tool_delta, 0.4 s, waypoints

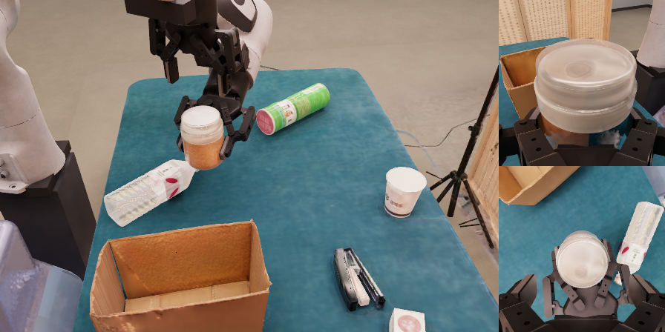R -82 345 623, 1 100 0, -88 0 47, 85. L -82 465 618, -28 38 -88, -95 1 31, 66. Camera 660, 0 63 77, 100 1 0

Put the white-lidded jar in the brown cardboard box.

R503502572500500500500 L506500498500501499460
